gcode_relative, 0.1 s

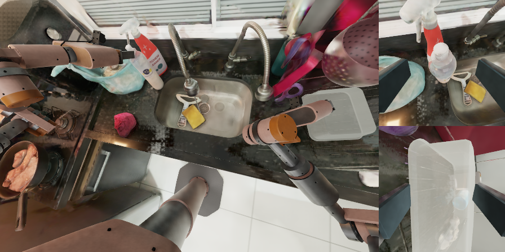R 537 -426 264, 52 -71 -47, 11 -49 86, 68. L 593 235 423, 70 -12 -71, -18 -98 0, 78. Camera 303 -149 752, 21 25 -95, 22 -96 -20

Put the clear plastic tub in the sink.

T1 G91 G1 X-25.5 Y28.4 Z13.2 A3.2 B-0.9 C-1.9 S47.9
T2 G91 G1 X0.0 Y0.0 Z0.0 A0.0 B0.0 C0.0 S78.0
